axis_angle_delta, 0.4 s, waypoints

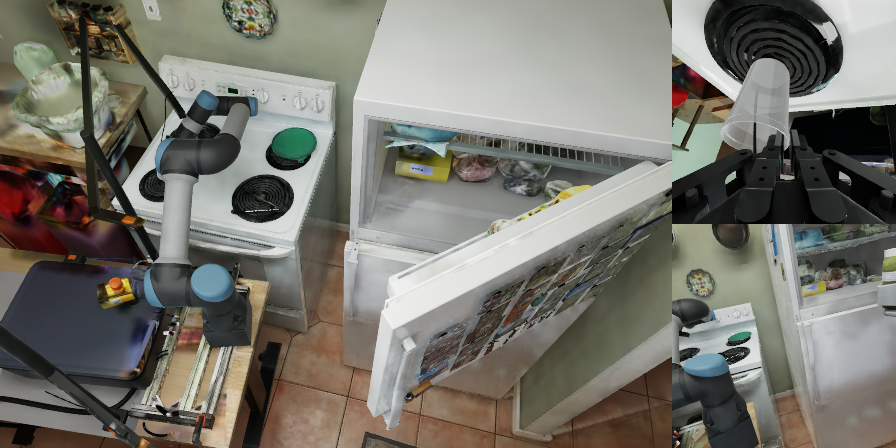R -229 581 138, -62 -44 -65, 68 -71 -18, 6. Camera 326 -713 1481, 4 58 -81, 100 -6 0

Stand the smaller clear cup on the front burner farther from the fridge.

position: -1.2 -0.7 -1.4; rotation: 0.16 -0.91 -0.39 8.0; gripper: 0.0
